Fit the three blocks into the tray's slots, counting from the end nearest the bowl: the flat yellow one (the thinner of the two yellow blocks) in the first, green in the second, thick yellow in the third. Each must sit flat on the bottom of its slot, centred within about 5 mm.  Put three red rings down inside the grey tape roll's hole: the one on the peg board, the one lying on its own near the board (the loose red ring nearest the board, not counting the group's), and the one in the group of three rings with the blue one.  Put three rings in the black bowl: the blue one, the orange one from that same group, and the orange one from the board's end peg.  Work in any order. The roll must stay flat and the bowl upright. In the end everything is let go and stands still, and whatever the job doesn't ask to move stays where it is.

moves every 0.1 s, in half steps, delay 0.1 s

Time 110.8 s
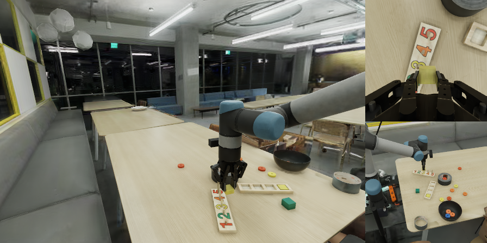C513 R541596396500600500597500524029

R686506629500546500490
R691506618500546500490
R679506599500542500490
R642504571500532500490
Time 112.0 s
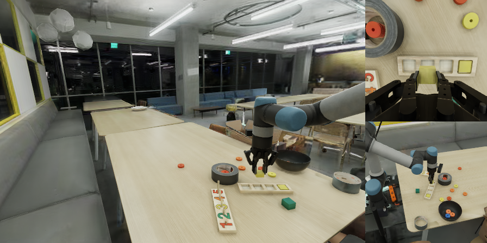C513 R577597420500600500600500494029

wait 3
R498512499
R498522499
R500534497
R500542497
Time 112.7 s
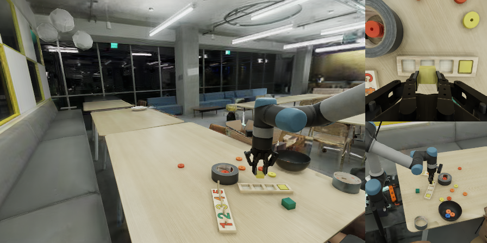C513 R577598420500600500600500494029

R500546497
R498546499
R500538500
R500536500
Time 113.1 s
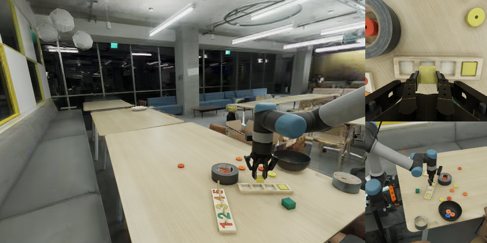C513 R577603420500600500600500494029

R500534500
R500526500
R500526500
R500524500
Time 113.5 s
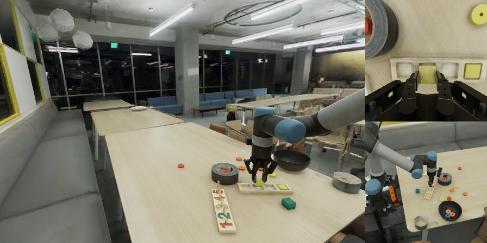C513 R577607420500600500600500494029

R500524500
R500522500
R500520500
R500518500
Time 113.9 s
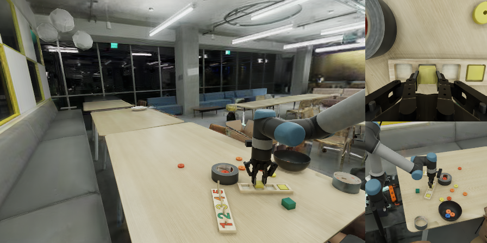C513 R577610420500600500600500494029

R500516500
R498512499
R498508499
R500506500
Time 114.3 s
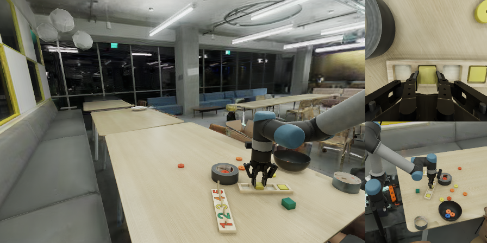C513 R577611420500600500600500494029

hold
hold
R500502500497502500514
R500500500497502500508
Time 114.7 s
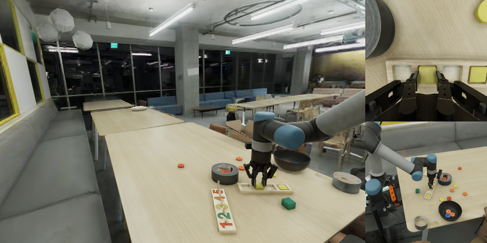C513 R577612420500600500600500494029

R500496500498502499508
R500490500500500500508
R499482502500500500508
R499476502
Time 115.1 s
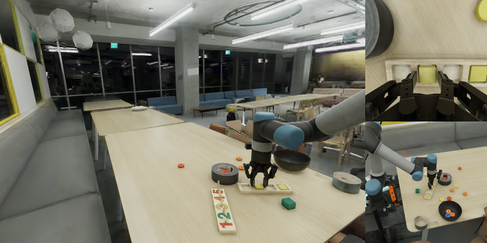C513 R577612419500600499600500494039

R499470502
R500466503
R500470503502500501509
R500476503502500501509
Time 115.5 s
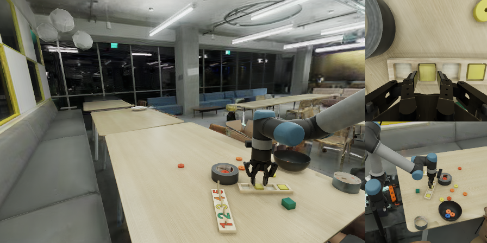C513 R577610419500600499600500494038

R500482503502500501509
R499488504503500500509
R499490504503500500505
R499492504
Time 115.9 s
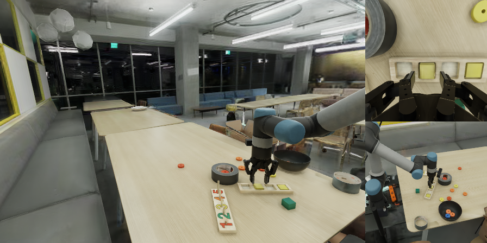C513 R577608419500600499600500494046

R499494502
R499494502
hold
hold
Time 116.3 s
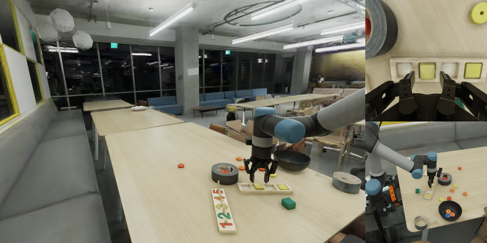C513 R577607419500600500600500494047

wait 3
R508500489500496500500
R533494460500486500500
R562490419498472499500
R588490378497458500500
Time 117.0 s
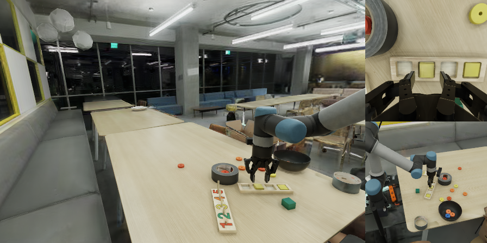C513 R578606418500600501600500496047

R598498351497450500500
R595506346497448500500
R575514369497456500500
R552514406498470499500
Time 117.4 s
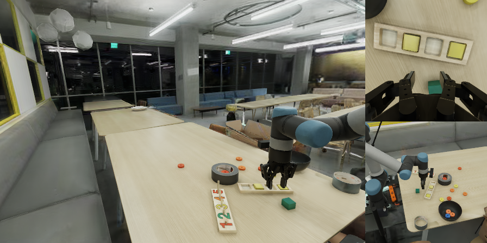C513 R589605403500600500599500514047

R531512440498482499500
R515510467500490500500
R507508480
R504506488
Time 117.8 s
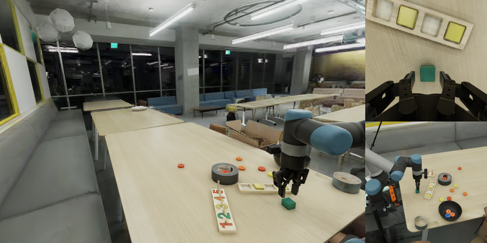C513 R594606395500600501597499524047

R503506492
R501504496
R501504498
hold
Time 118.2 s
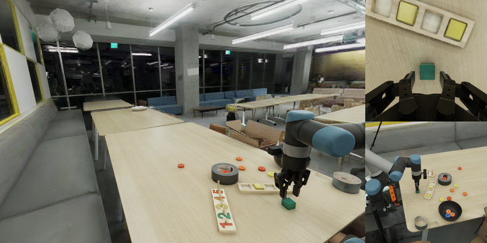C513 R594606393500600500597500525047

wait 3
R499506502
R499510502
R500518500
R500524500
R498522499
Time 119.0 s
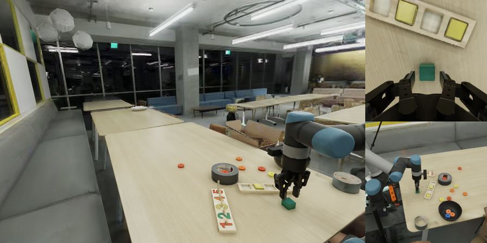C513 R594608394500600500597500525047

R498524499
R498522499
R498520499
R500518500
